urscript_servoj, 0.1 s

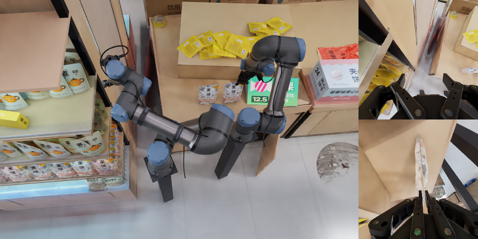R joints -122 -129 -116 -47 128 71, 394 -482 832, 6 68 -73, -94 28 19, 9. L joints -44 -53 -111 -85 71 40, 366 341 1340, 47 1 -88, 4 -100 0, 87. Camera -491 361 2463, 42 -18 -89, -39 -92 0
servoj([-2.1226, -2.2599, -2.0238, -0.8211, 2.2267, 1.2380]) # right
rq_move(228) # right
servoj([-0.7688, -0.9240, -1.9365, -1.4894, 1.2431, 0.6903]) # left
rq_move(1) # left

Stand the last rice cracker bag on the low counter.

servoj([-2.1231, -2.2655, -2.0236, -0.8149, 2.2278, 1.2376]) # right
rq_move(0) # left
